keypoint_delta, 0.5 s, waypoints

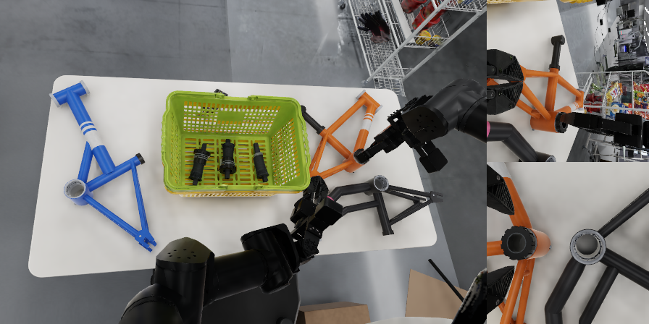R 542 804 360, -2 100 4, -78 0 -62, 73. L 382 802 262, 42 36 84, 89 3 -46, 0. Camera 894, 18 92 35, 98 -20 0

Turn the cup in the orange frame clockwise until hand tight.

R501500502403501525590500451 L497503500498504499498503499
